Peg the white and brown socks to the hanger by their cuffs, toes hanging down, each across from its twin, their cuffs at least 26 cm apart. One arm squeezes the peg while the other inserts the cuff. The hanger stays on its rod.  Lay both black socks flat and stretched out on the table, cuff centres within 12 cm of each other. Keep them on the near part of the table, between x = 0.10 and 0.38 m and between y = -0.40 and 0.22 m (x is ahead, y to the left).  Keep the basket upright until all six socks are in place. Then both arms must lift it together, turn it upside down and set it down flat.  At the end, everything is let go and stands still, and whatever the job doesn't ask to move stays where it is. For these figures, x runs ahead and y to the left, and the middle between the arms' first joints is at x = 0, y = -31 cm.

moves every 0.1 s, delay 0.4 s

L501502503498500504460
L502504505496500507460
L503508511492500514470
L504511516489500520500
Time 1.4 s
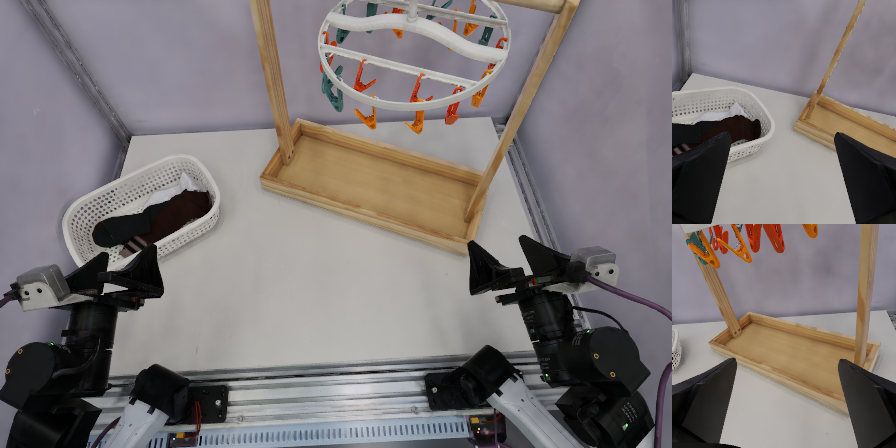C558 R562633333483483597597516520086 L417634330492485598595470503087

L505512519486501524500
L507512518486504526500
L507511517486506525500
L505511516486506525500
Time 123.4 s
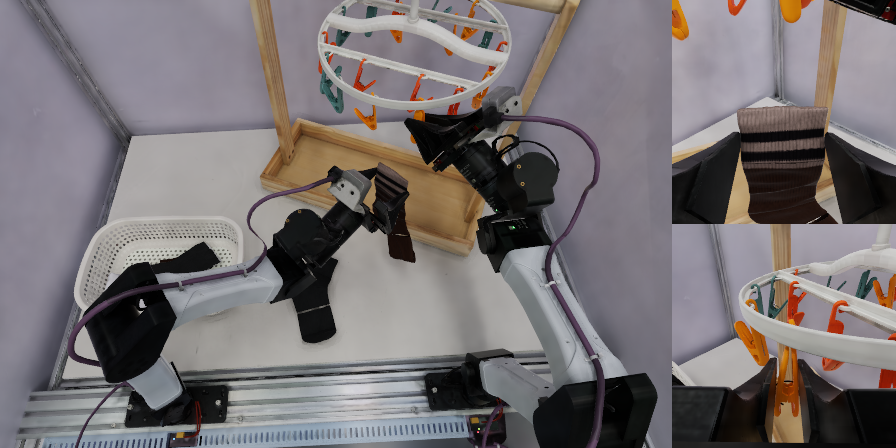C558 R530614379437468571574501567017 L527642368567474569571498430070

L508482505505502497500
L508484506504502498500
L507486506504502498500
L507486506504502498500
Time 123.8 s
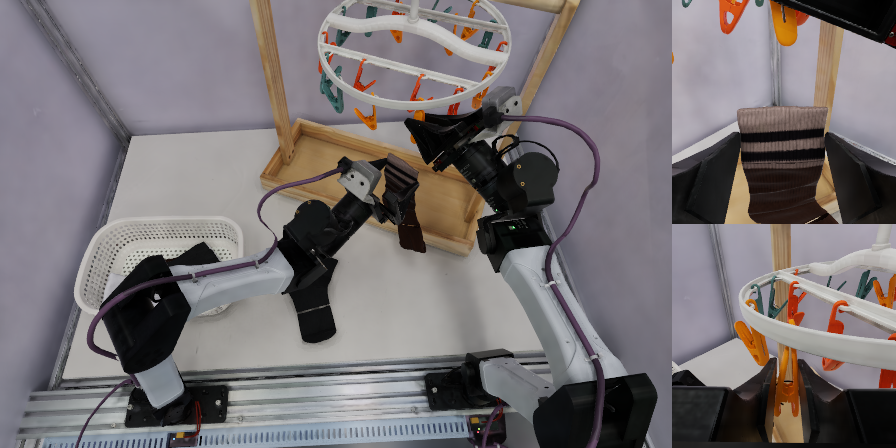C558 R530614379437468571574501567017 L531639371567472568571497429070

L507486505504502498500
L505486503504502498500
L503486501504502498500
L500486499504502498500
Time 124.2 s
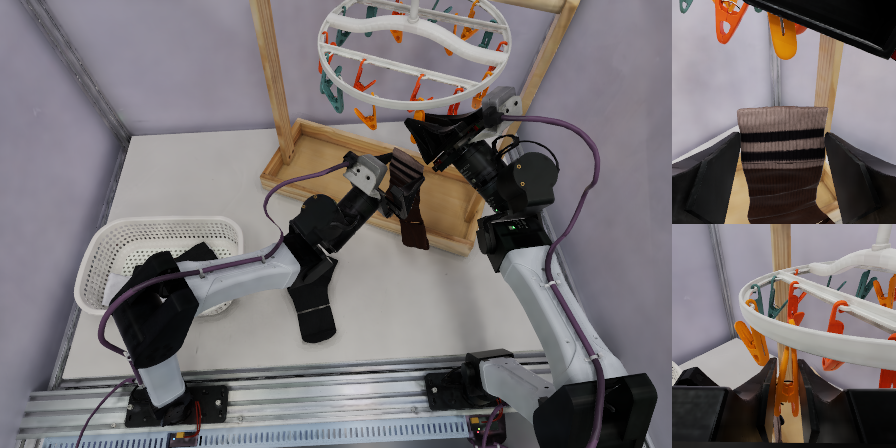C558 R530614379437468571574501567017 L533638373567471568571497429070

L500485499504502498500
L500485499504502498500
L500485499504502498500
L500486499503502498500
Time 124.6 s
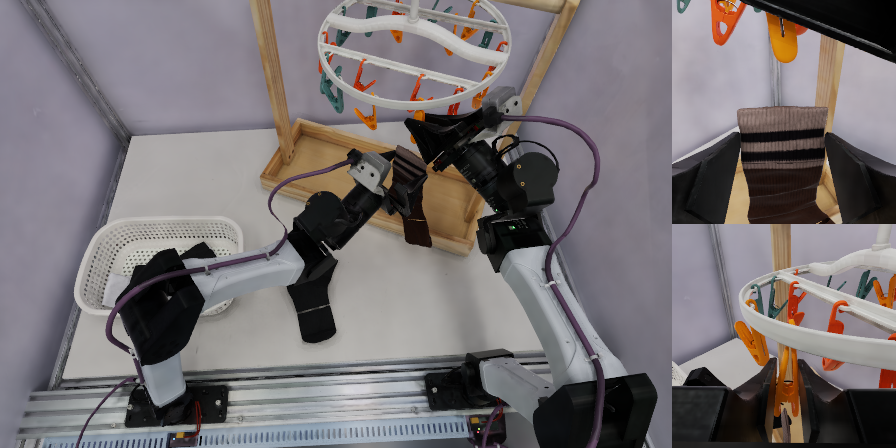C558 R530614379437468571574501567017 L535638374567471568571498429070

L499490499503501499500
L499493499
L499495499
L499496499
L499496500
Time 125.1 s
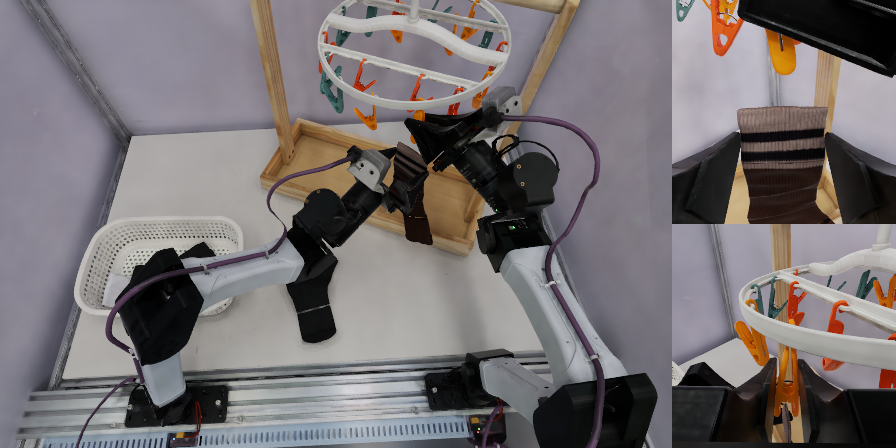C558 R530614379437468571574501567017 L535636374568469567570498428070

L498496500
L499496500
L499496499
L499496500
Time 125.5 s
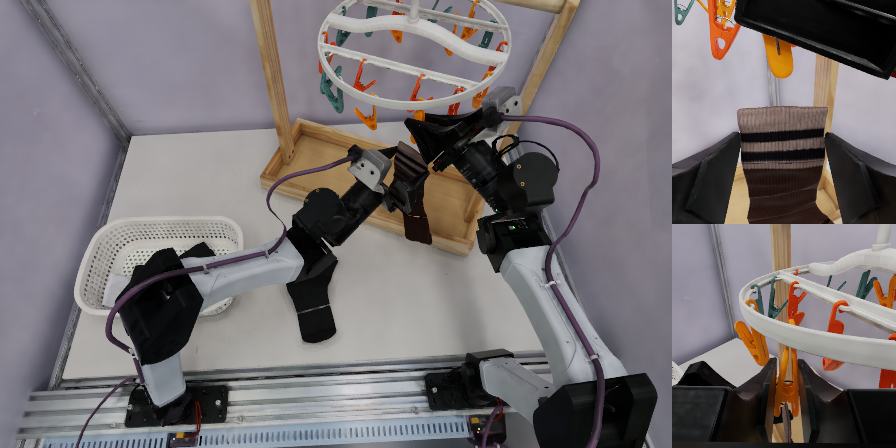C558 R530614379437468571574501567017 L535636374569469566569500428070

L499497500
L499497500
L499498500
hold
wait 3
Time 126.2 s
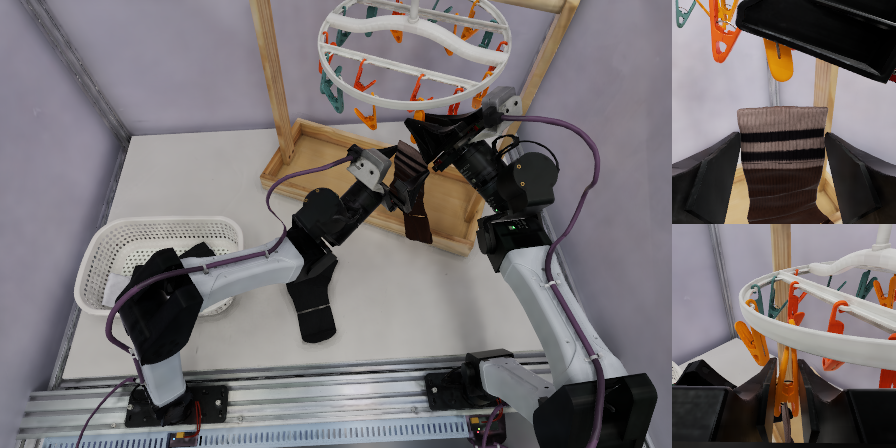C558 R530614379437468571574501567017 L535635374568468566569499428070

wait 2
L499497500
L499495500
L498492500
L498490500
L498491499
L498491499
L498493499
L499495500
L499495500
